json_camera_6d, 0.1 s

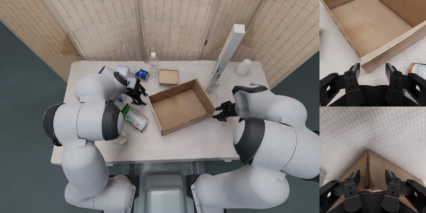R 347 38 1035, -54 16 83, -44 79 -43, 48. L -92 -44 1079, 64 43 63, -21 89 -39, 48. Camera 1062, -1 -40 -92
{"right": {"position": [0.347, 0.038, 1.035], "rotation": [0.723, 0.593, 0.356, -0.435, 0.790, -0.433], "gripper": 0.048}, "left": {"position": [-0.092, -0.044, 1.079], "rotation": [0.734, -0.117, -0.669, -0.214, 0.895, -0.392], "gripper": 0.048}}

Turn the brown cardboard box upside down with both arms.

{"right": {"position": [0.327, 0.035, 1.057], "rotation": [0.740, 0.573, 0.351, -0.415, 0.800, -0.433], "gripper": 0.048}, "left": {"position": [-0.067, -0.035, 1.095], "rotation": [0.733, -0.105, -0.672, -0.221, 0.898, -0.381], "gripper": 0.048}}
